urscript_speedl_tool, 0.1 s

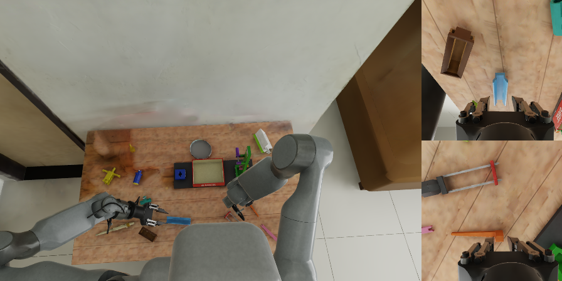R 169 1239 314, 21 97 15, -57 -1 82, 27. L -192 1198 216, 69 73 -4, 6 0 100, 42. Camera 1272, 0 90 44, 100 0 0

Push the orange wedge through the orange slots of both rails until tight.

speedl(in_tool([0.004, 0.001, 0.025, 0.00, 0.00, 0.00]), a=5) # right
rq_move(177) # right
speedl(in_tool([0.000, 0.000, 0.000, 0.00, 0.00, 0.00]), a=5) # left
rq_move(139) # left
